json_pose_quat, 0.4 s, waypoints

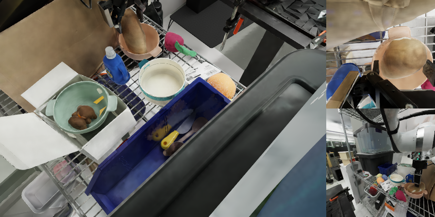R 698 -227 103, 0 -7 -100, -100 -1 0, 65. Camera 938 208 546, -28 -35 -89, -76 65 -1
{"arm": {"position": [0.698, -0.227, 0.103], "rotation": [0.026, 0.712, -0.701, 0.025], "gripper": 0.065}}

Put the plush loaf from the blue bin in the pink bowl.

{"arm": {"position": [0.695, -0.226, 0.103], "gripper": 0.073}}
